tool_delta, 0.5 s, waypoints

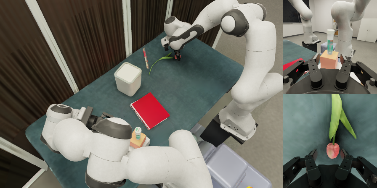R 275 1074 1002, 30 95 -1, -10 5 99, 61. L -123 906 357, 96 18 -22, -22 -1 -98, 56. Camera 1107, 0 85 53, 100 0 0

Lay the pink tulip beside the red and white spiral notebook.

R502510511497499502446 L500500500500500500499
